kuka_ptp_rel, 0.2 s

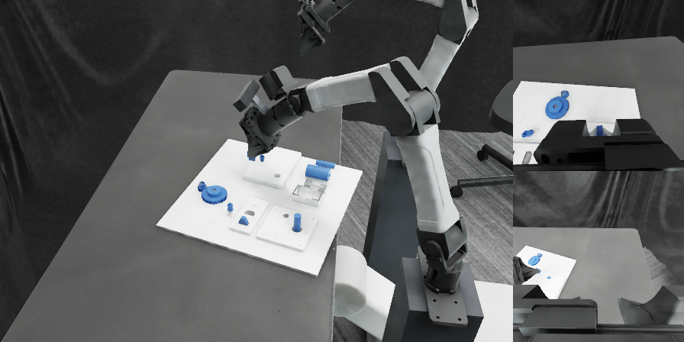R joints -28 75 76 -47 -22 -19, 318 -360 228, 74 4 -67, 2 -100 -4, 74. L joints -40 117 87 -17 -17 -22, 419 -59 72, 69 -20 -69, -22 -97 7, 10. Camera 287 999 829, 9 -79 -61, -99 -12 0

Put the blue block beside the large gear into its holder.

L: PTP_REL {A1 3.81, A2 -4.31, A3 -5.42, A4 1.16, A5 4.57, A6 1.57}
L: GRIP(0.0)
